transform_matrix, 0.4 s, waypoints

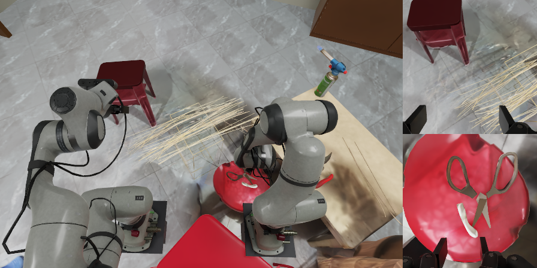R 280 -279 340, -15 -1 -99, 79 -60 -11, 43. L 352 364 820, 50 1 -86, 0 -100 -1, 88. Camera -153 1 1594, 46 1 -89, 2 -100 0
right matrix: 0.594 0.790 -0.149 0.280 0.798 -0.602 -0.013 -0.279 -0.100 -0.111 -0.989 0.340; gripper: 0.043
left matrix: 0.865 0.000 0.502 0.352 -0.003 -1.000 0.006 0.364 0.502 -0.007 -0.865 0.820; gripper: 0.088

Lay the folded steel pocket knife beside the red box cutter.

right matrix: 0.189 0.982 0.000 0.256 0.982 -0.189 -0.004 -0.274 -0.004 0.000 -1.000 0.220
